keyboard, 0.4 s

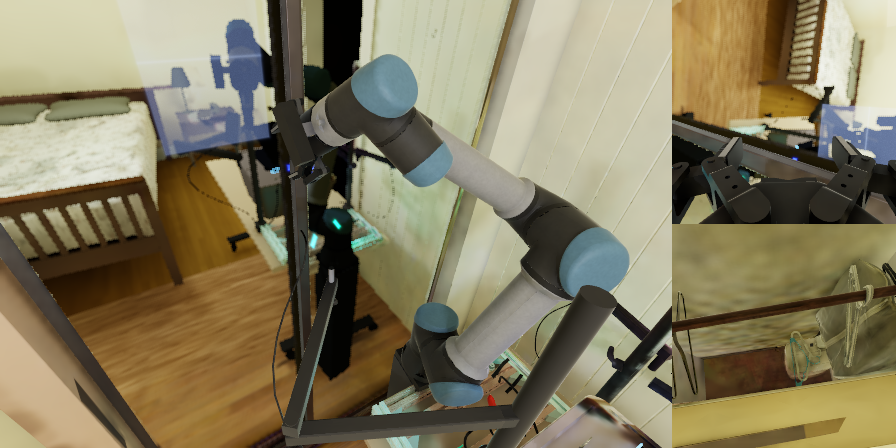R -98 240 603, -59 55 60, -35 -84 42, 85. Camera 1039, 0 56 83, 100 0 0

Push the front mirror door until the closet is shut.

esc
